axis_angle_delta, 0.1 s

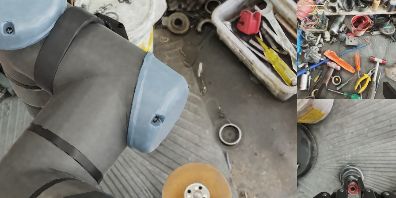R 555 -27 61, -1 0 -100, -93 -37 1, 18. L 372 359 427, 49 -1 -87, 0 -100 1, 88. Camera 283 -62 771, 37 -10 -92, -28 -96 -1

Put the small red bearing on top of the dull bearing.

right position: 0.0 0.0 0.2; rotation: 0.03 -1.00 -0.01 0.5; gripper: 3.3
left gripper: 8.8
